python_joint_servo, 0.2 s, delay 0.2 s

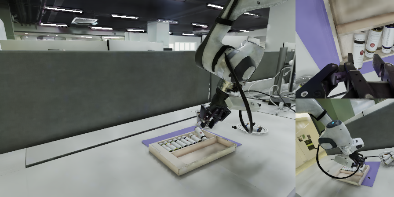R joints -18 30 15 -128 77 178 -67, 569 -91 78, 39 10 -91, 25 94 21, 33. Camera 150 499 354, 80 -55 -22, -57 -82 -2
arm.servo_j([-0.321, 0.518, 0.263, -2.235, 1.341, 3.104, -1.169])
arm.gripper.move(0.033)

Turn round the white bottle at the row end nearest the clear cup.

arm.servo_j([-0.231, 0.586, 0.185, -2.180, 1.251, 3.103, -1.039])
